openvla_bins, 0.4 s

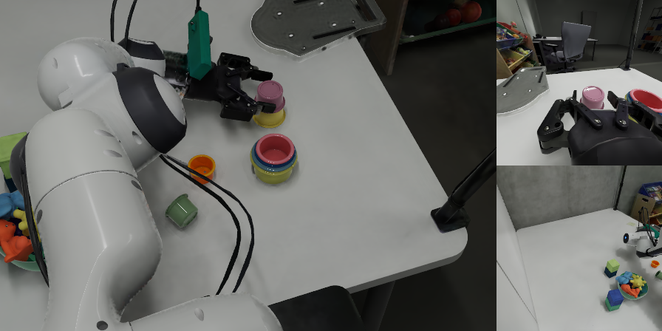R 43 -137 1431, 95 13 29, 7 81 -58, 75. Camera 1152, 0 -58 -81

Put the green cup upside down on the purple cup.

110 124 119 129 128 128 250
